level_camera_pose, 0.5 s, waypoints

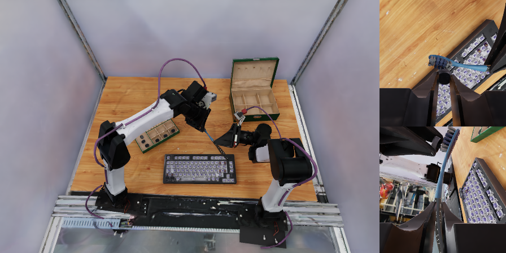R 95 803 403, -98 -2 19, 5 95 32, 9. L 31 777 455, 48 86 20, 72 -26 -64, 14. Camera 954, -2 86 51, 100 3 0
R524701351402498519505595532009 L508694364548586520572474436014

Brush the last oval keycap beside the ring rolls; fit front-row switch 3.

R523701350402498518504595532000 L510688363555581522568472432000
